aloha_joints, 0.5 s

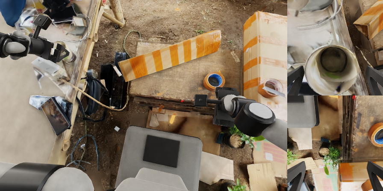R joints -53 73 -75 -142 -8 58 -57, 305 -179 293, 1 -1 -100, 100 1 1, 89. L joints -54 86 -53 -89 63 41 -31, 424 494 374, 42 -11 -90, -25 -97 0, 89. Camera 162 28 919, 23 14 -96, 19 -98 -10
[-0.943, 1.503, -0.932, -1.550, 1.095, 0.724, -0.535, 0.99, -0.931, 1.282, -1.304, -2.472, -0.133, 1.005, -0.988, 0.99]

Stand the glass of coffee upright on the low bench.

[-0.915, 1.470, -0.928, -1.522, 1.076, 0.707, -0.524, 0.99, -0.931, 1.282, -1.304, -2.472, -0.133, 1.005, -0.988, 0.99]
